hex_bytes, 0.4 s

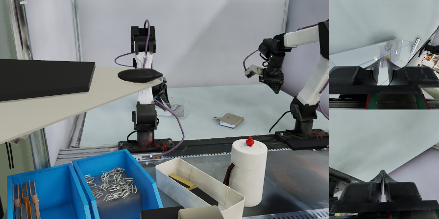R 497 410 1361, -1 92 38, 20 -37 91, 0. L 11 500 1403, 64 76 12, 76 -60 -23, 22. Camera 534, 0 35 94, 100 0 0

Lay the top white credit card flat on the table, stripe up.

800800800800800800FFF7FB805806800800800BD0
